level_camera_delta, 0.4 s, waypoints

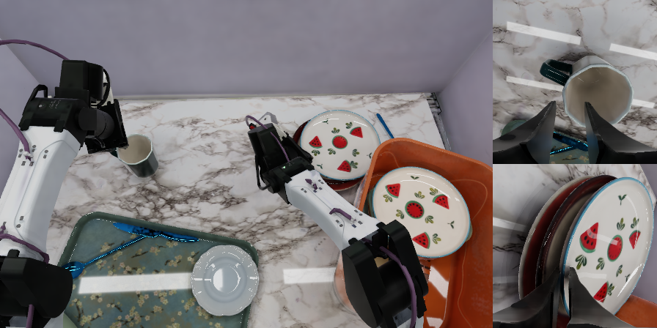R 150 728 396, 38 58 72, 63 -73 26, 8. L -298 630 374, -12 86 49, 97 -1 25, 31. Camera 772, 0 89 45, 100 0 0

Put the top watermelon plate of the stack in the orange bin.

R485459501495501499492 L500500500500500500499
